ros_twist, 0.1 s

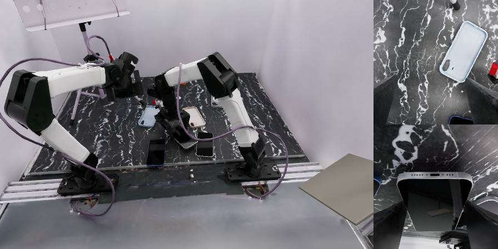R 228 -35 33, -6 -9 -99, 53 -85 4, 72. L 308 173 177, 75 12 -66, 20 -98 6, 85. Camera -503 -10 719, 75 -6 -66, -9 -100 0

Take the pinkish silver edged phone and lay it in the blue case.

right_twist: {linear: {x: 0.055, y: -0.020, z: 0.024}, angular: {x: 0.04, y: -0.06, z: -0.47}}
right_gripper: {position: 0.055}
left_twist: {linear: {x: -0.104, y: -0.031, z: 0.039}, angular: {x: 0.05, y: 0.02, z: -0.33}}
left_gripper: {position: 0.085}
